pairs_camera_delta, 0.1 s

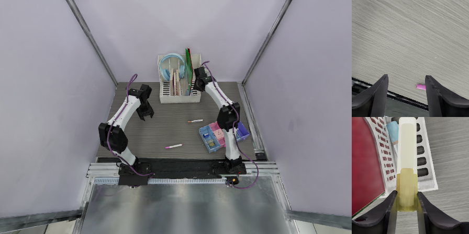R 161 -216 1051, 3 -22 98, 97 23 2, 22. L -188 3 928, -9 33 94, 87 -44 24, 42. Camera 966, -3 -50 -86

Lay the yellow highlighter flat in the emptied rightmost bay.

R: position x=+1 y=+4 z=+0 rotation rx=-1.5 ry=+0.3 rz=-1.3 grip=-22 | L: grip=-1
